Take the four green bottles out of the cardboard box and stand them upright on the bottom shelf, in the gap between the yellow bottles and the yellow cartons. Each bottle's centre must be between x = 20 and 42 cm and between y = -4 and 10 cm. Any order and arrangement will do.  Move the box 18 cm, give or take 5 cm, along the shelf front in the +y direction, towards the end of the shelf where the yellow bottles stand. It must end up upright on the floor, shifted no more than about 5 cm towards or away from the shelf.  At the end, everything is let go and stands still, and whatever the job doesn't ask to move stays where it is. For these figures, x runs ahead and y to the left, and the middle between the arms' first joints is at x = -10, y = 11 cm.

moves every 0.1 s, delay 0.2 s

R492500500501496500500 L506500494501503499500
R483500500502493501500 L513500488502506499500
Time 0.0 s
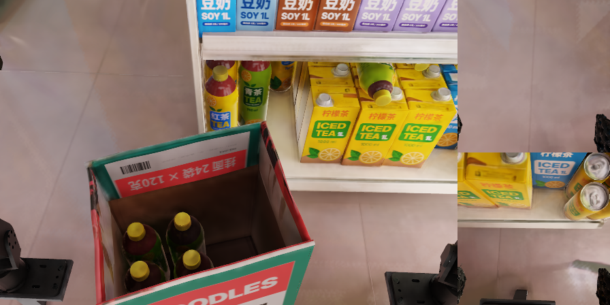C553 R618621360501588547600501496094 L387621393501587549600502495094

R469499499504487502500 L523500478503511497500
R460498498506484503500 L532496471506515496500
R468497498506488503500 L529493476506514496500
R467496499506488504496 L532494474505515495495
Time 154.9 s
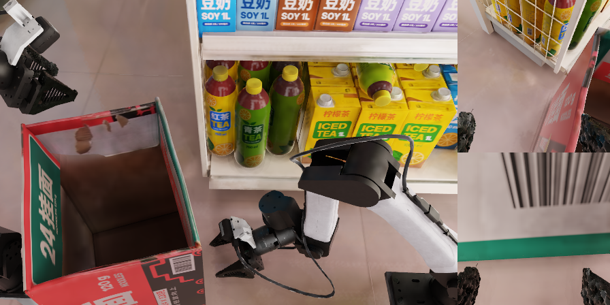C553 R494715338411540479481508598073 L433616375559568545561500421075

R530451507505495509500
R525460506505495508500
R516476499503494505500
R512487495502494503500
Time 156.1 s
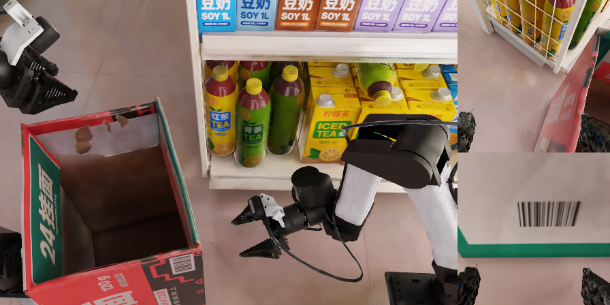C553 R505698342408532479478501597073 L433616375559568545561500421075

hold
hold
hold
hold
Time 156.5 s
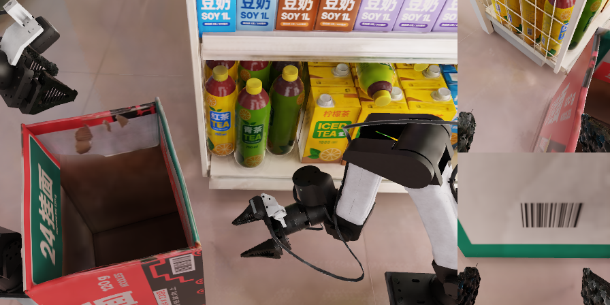C553 R506698341408532478477502597073 L433616375559568545561500421075

hold
hold
hold
hold
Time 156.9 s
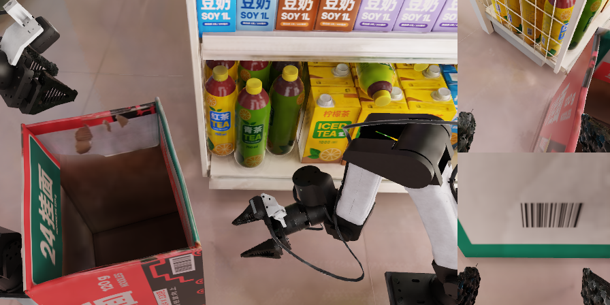C553 R506698341408532478477502597073 L433616375559568545561500421075

hold
hold
hold
hold
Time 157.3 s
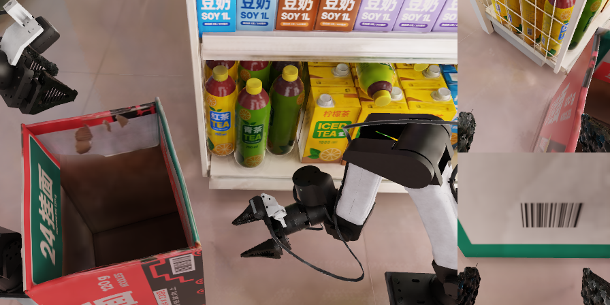C553 R506698341408532478477502597073 L433616375559568545561500421075

hold
hold
hold
hold
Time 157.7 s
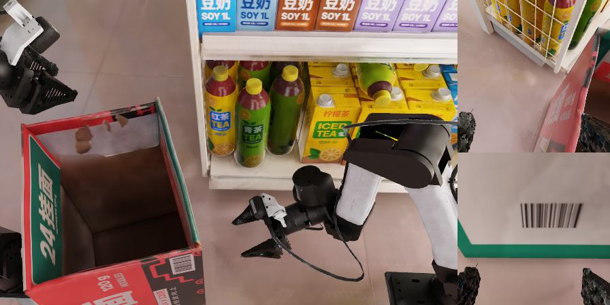C553 R506698341408532478477502597073 L433616375559568545561500421075

done
